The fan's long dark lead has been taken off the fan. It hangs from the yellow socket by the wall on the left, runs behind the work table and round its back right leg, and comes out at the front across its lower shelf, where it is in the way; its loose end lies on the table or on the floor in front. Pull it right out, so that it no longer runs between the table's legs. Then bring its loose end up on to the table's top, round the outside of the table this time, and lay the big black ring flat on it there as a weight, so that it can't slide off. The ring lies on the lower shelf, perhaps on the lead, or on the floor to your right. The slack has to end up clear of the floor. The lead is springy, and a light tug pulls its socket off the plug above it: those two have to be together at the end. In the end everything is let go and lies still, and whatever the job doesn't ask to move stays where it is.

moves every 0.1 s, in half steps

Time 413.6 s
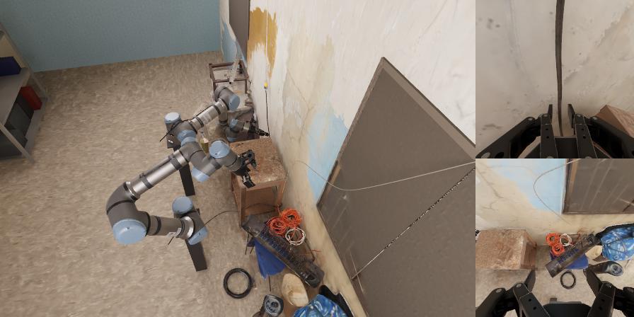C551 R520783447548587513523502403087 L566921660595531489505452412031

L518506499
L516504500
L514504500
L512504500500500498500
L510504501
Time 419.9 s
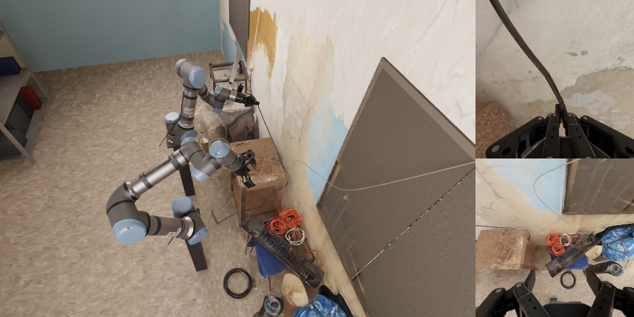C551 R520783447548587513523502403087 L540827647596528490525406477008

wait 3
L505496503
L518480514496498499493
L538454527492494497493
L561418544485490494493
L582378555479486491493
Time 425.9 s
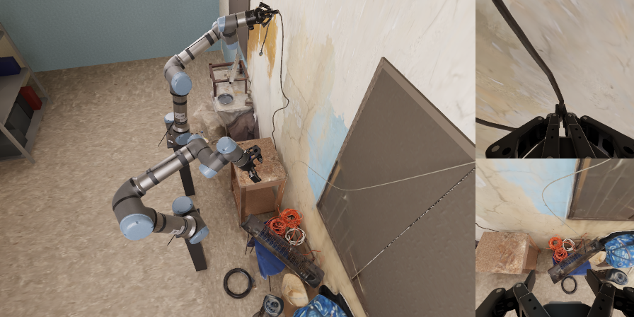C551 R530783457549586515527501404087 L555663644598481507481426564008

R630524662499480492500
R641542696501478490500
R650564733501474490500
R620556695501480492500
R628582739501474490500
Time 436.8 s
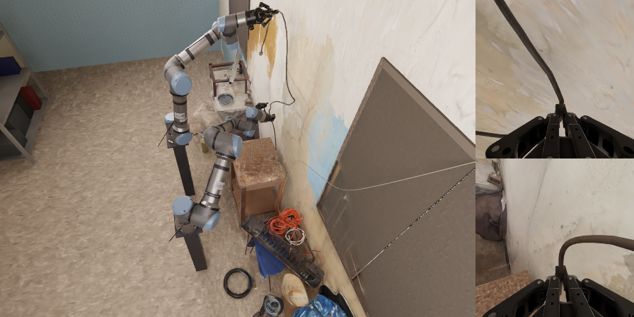C551 R566855637555569548582444487008 L555663644598481507481426564008

R421268483462484503492
R416270465462484503492
R416276449464484503492
R416286437466484501492
R419300429468484500492
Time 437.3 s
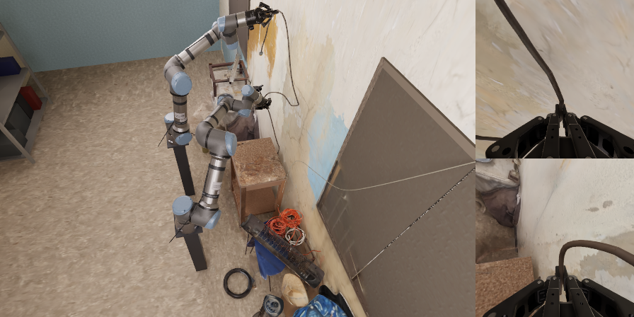C551 R554823632550578538583445505008 L555663644598481507481426564008

R423318424470484500492
R429338425474486502492
R438362430478488501492
R449388438484492500492
R463418453488494500492
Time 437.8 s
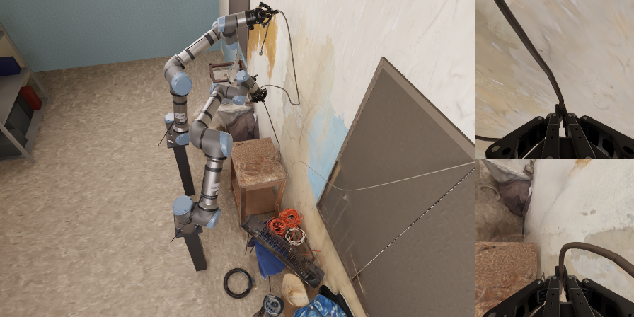C551 R544801622547583530583447518008 L555663644598481507481426564008

R475444469492496501492
R485464482
R493478491
R495484495
R497488496
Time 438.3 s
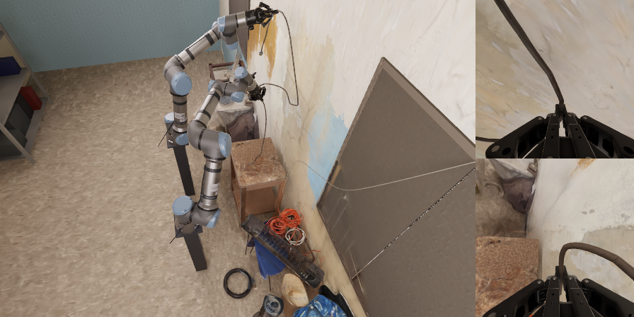C551 R542796619546584528583448520008 L555663644598481507481426564008

R498490498
R498494500
hold
hold
hold
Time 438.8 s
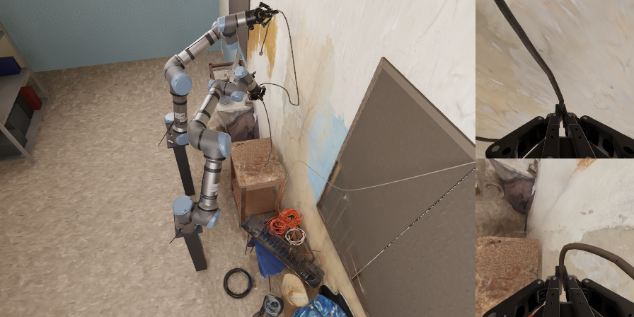C551 R542795619546584528583448520008 L555663644598481507481426564008

hold
hold
hold
hold
hold
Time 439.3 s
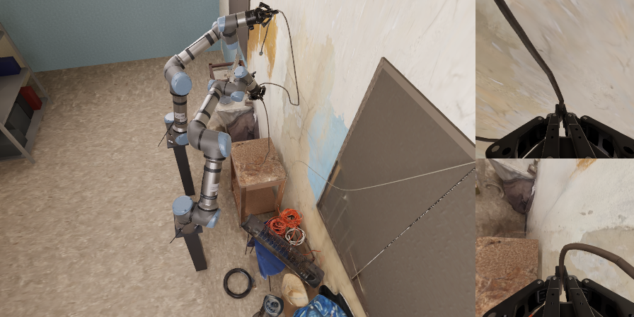C551 R542795619546584529583448520008 L555663644598481507481426564008

L499512518502498502493
L494542570509496505493
L479588640518490512493
L453636715529486516493
L454620688524488515493
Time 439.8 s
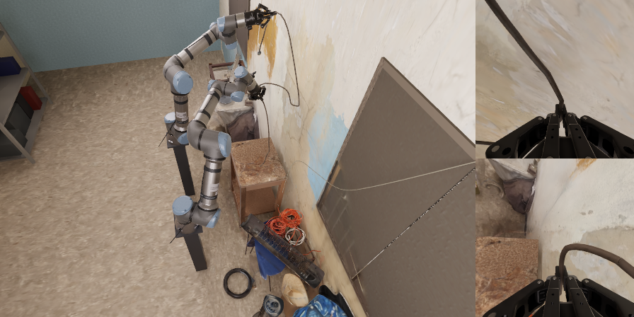C551 R542795619546584529583448520008 L554672658598484510482421559008

L424648723529486518493
L436612664522490513493
L405634689524488515493
L382648698525488517493
L399620658520490513493
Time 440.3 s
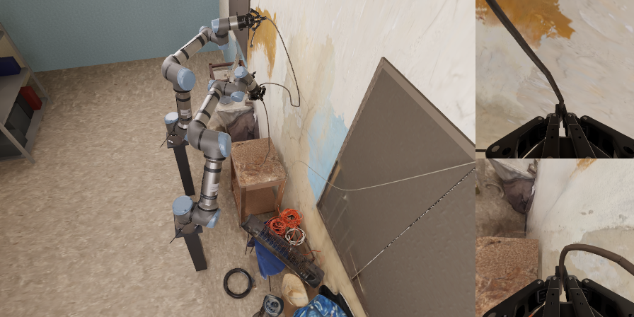C551 R542795619546584528583448520008 L542692688599491514485413547008

L392618648518490514493
L409594612516492510493
L432566576511496507493
L456542547507498505493
L475522524
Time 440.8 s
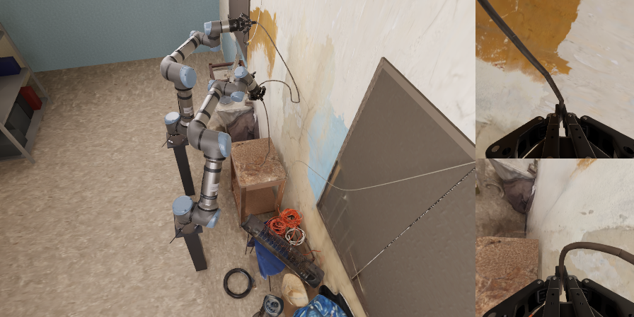C551 R542795619546584528583448520008 L530705704598495517488409540008

L487510510
L495504505
hold
hold
hold
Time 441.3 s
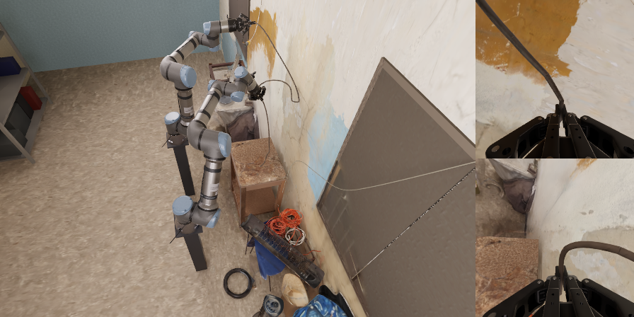C551 R542795619546584528583448520008 L529706705598495517489409540008

hold
hold
hold
hold
hold
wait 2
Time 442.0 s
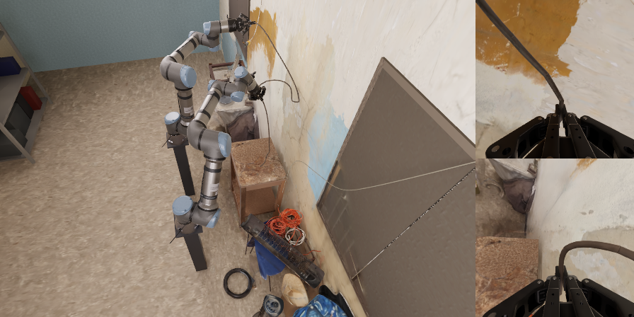C551 R542795619546584528583448520008 L529706705598495517489409540008

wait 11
R502522512
R500582546494498499492
R499674591486494500492
R490784633478492501492
R490750617480492501492
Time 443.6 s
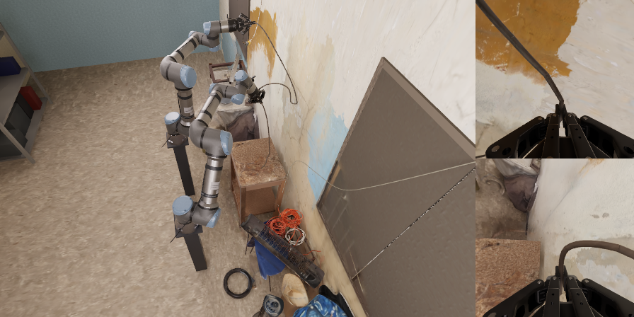C551 R542807625546585526583449523008 L529706705598495517489409540008

R492694584484494502492
R484750591480492503492
R487694566484494502492
R473790583478492501492
R476734562482492501492
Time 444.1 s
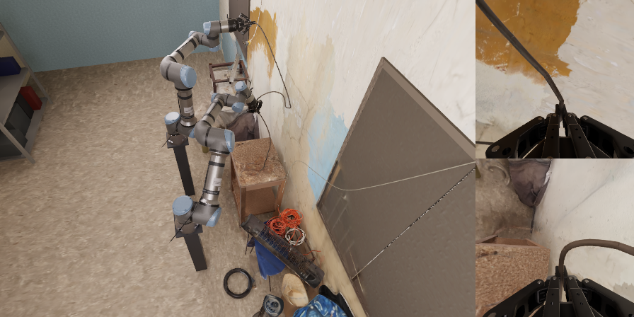C551 R540847641544588519582453532008 L529706705598495517489409540007

R466806563478490501492
R472738544482492501492
R463784538480492501492
R471714524484494500492
R468728517484494500492
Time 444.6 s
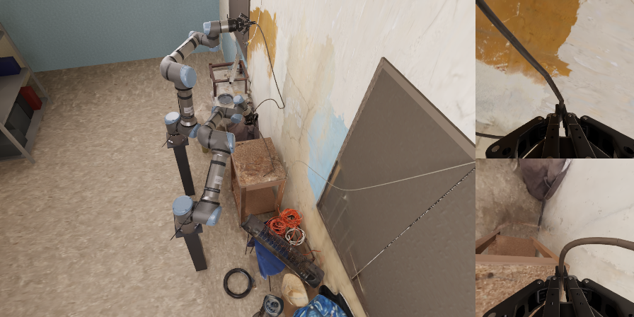C551 R535885648543590512581456540008 L529706705598495517489409540007

R471694508486494500492
R478644503490496501492
R486596500494498501492
R492554499
R496528499
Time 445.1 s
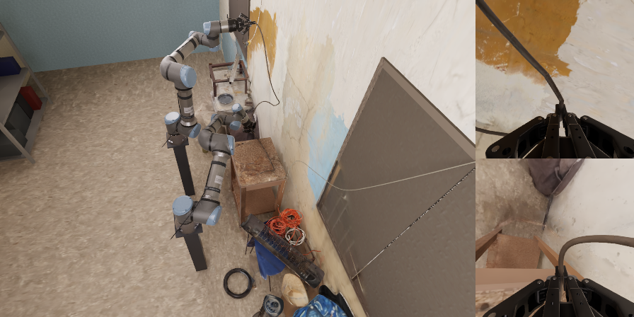C551 R533904649542590509580458543008 L529706705598495517489409540007

R496516501
R498510500
R498506500
hold
hold
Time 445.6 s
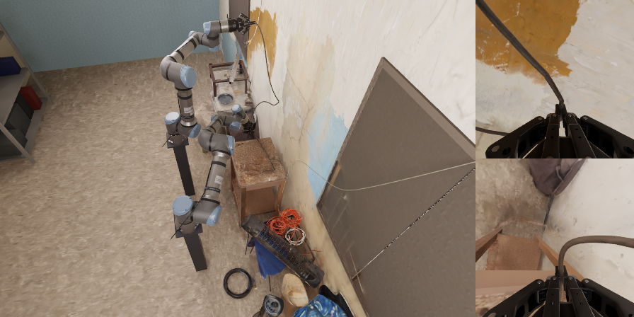C551 R532907649542590508580459543008 L529706705598495517489409540007

hold
hold
hold
R500498500500500500540
R500498500500500500540
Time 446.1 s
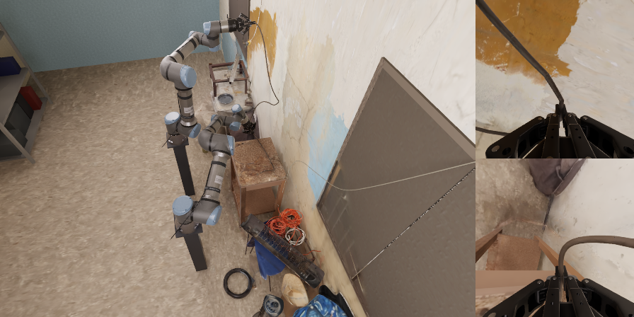C551 R532907649542590508580459543008 L529706705598495517489409540007

R500498500500500500540
R500498500500500500540
R500498500500500500539
R500498500500500500525
R500498500500500500511
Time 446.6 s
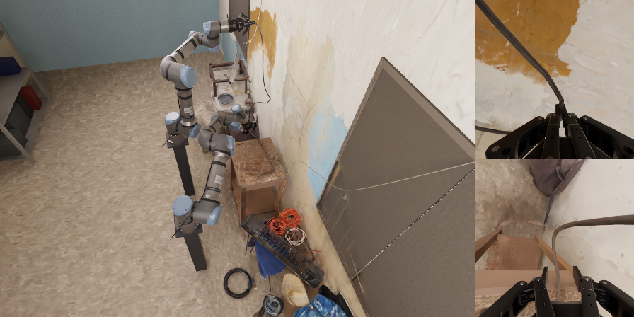C551 R532907649542590508580459543052 L529706705598495517489409540007

R500498500500500500510
hold
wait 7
R496490499
R490480497
R485470496
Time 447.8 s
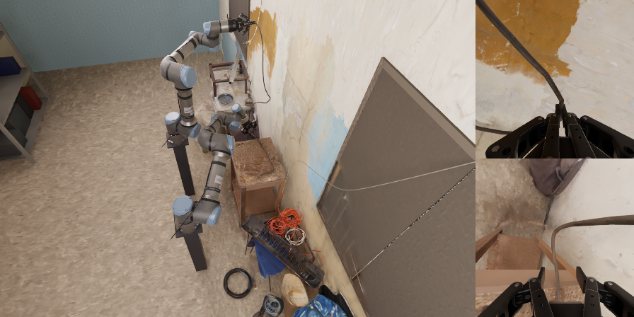C551 R532905649542590508580459543058 L529706705598495517489409540007

R481464495
R481460495
R479458495
R481460495
R485472496
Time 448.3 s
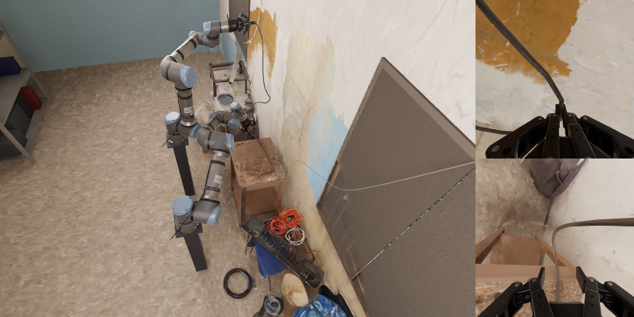C551 R529899648542590509580459543058 L529706705598495517489409540007

R492482497
R496492499
R498496498
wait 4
R505502493
R519500475498504500500
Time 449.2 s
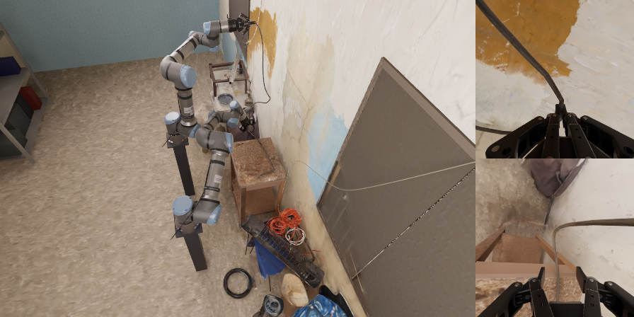C551 R528897648542590508580459543058 L529706705598495517489409540007

R541498446498510502500
R568496410499520504500
R594496366499528504500
R614494320497536506500
R626494276497544508500
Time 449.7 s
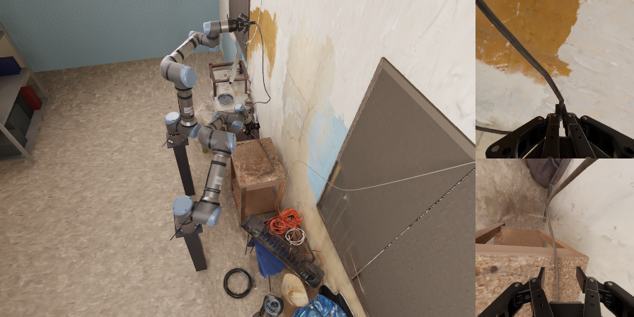C551 R538897633541591502585461535058 L529706705598495517489409540007

R599496316497536506500
R601496282497542506500
R598496246497546508500
R576496291497538506500
R573496245497544508500
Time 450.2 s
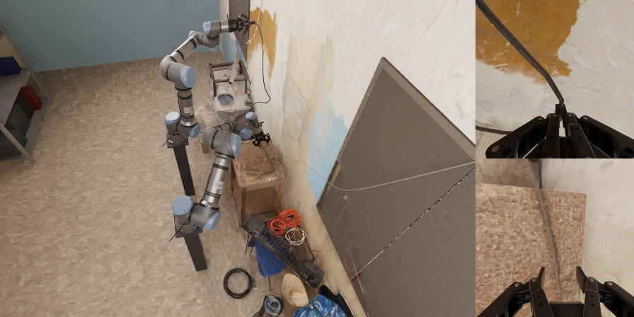C551 R552896602537593493592464518058 L529706705598495517489409540007

R564498204495550509500
R546500255497542506500
R534500210497550506500
R520500285497536505500
R505502235497544506500
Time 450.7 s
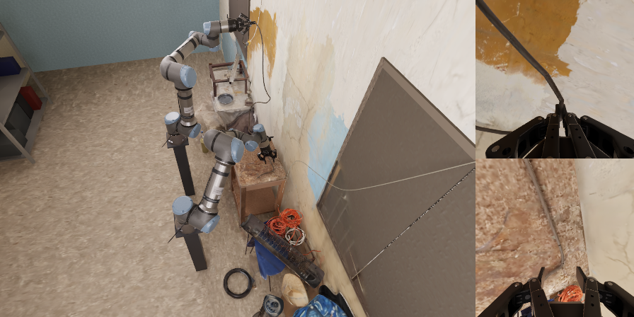C551 R560896560531594482595468495058 L529706705598495517489409540007

R500502298499534504500
R484504242497544506500
R460506197497552506500
R463506247497542506500
R437508212497548506500
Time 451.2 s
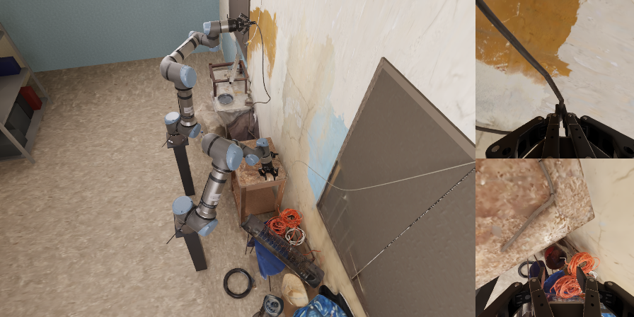C551 R557896521523594474592471474058 L529706705598495517489409540008

R448506289497536506500
R423508256497542506500
R396510234497548506500
R411508282497538505500
R389512267497542506500
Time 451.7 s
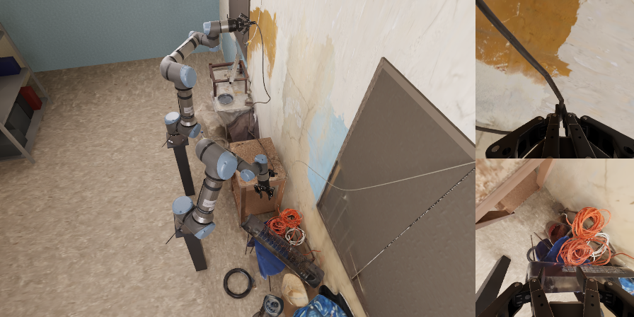C551 R546897484513594469585473455058 L529706705598495517489409540008

R373514267497544506500
R396512319497534505500
R384512318497536505500
R381512331497534505500
R381512339497534505500
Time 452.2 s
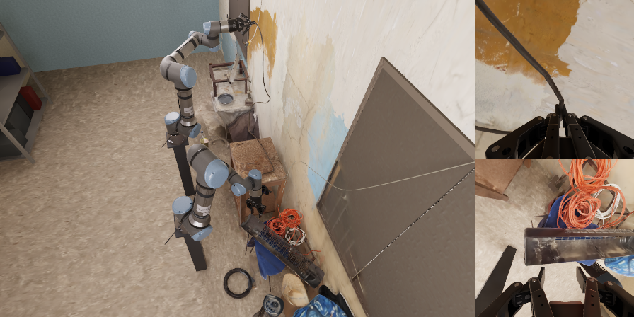C551 R529899455504594465576474440058 L529706705598495517489409540008

R390512360497530505500
R413510395498522502500
R442506431498516502500
R466504460500508500500
R483502480
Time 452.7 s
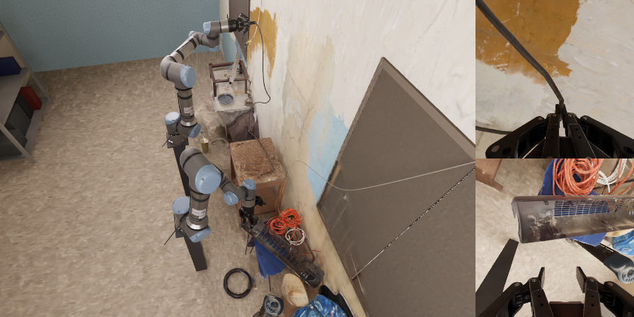C551 R517900440499593464569474433058 L529706705598495517489409540008

R493502491
R497502496
hold
hold
hold
